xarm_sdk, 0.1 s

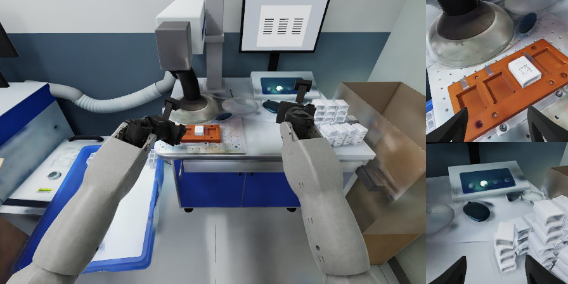R 774 -212 433, 91 -29 -29, -31 -95 -1, 55. L 759 188 365, 80 -33 -50, -46 -87 -16, 58. Base. Camera 155 61 800, 77 0 -64, 0 -100 0
right.set_servo_cartesian([774.1, -211.5, 433.5, -178.7, -73.1, -19.1])
right.set_gripper_position(521)
left.set_servo_cartesian([759.3, 188.2, 364.9, -161.8, -58.3, -43.3])
left.set_gripper_position(551)
base.move(0.0, 0.0, 0.0)

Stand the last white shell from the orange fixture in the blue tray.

right.set_servo_cartesian([773.9, -209.9, 431.0, -179.1, -72.9, -18.3])
right.set_gripper_position(531)
left.set_servo_cartesian([769.8, 175.5, 366.1, -163.2, -62.2, -34.8])
left.set_gripper_position(567)
